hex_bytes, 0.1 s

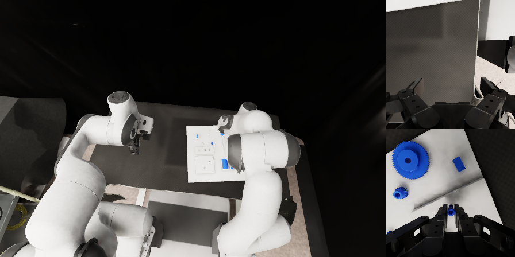R 286 1100 611, -1 100 0, 92 1 -39, 11. L -233 840 432, 1 100 -2, -9 -2 -100, 85. Camera 1156, 1 85 53, 100 -2 0

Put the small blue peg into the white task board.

78C7CA7987E87EE840FFF800800800800800800000
